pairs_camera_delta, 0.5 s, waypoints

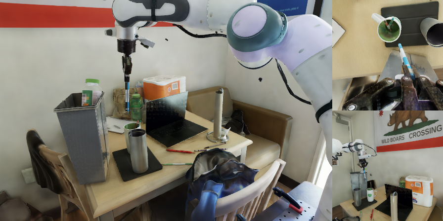R -172 -140 836, -8 89 44, 31 44 -84, 7. Camera 586, -3 -93 -36

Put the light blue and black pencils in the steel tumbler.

position x=+42 y=+62 z=-76 rotation rx=-0.3 ry=+2.0 rz=-3.2 grip=-7
